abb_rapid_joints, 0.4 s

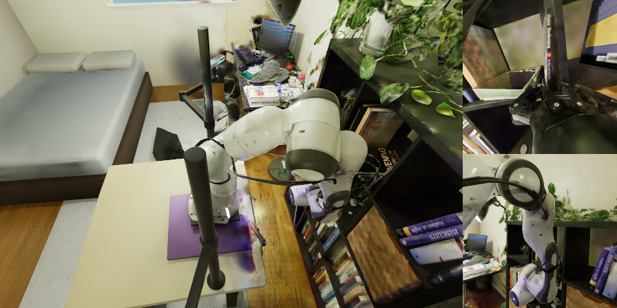R joints -51 38 35 -143 156 103 -6, 612 -41 378, 100 4 -1, 4 -98 -21, 33. Camera -35 -528 1156, 8 69 -72, 99 -12 0
MoveAbsJ [-50.6,38.4,34.7,-142.5,156.4,102.8,-5.8], vmax, fine, tool0;
g_MoveTo 33.5;

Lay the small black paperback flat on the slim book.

MoveAbsJ [-51.5,38.7,35.0,-143.0,154.8,102.4,-8.4], vmax, fine, tool0;
g_MoveTo 33.0;
